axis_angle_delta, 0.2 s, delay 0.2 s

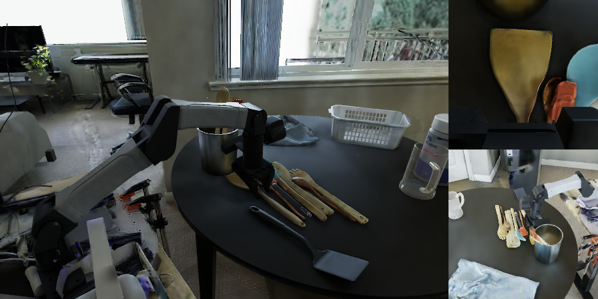R 525 -141 16, 17 11 -98, 98 -15 15, 38. Camera 4 -559 498, 59 67 -45, 74 -67 -1

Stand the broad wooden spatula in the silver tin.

position: -0.1 0.2 -0.4; rotation: 0.97 0.17 0.18 0.5; gripper: 3.6
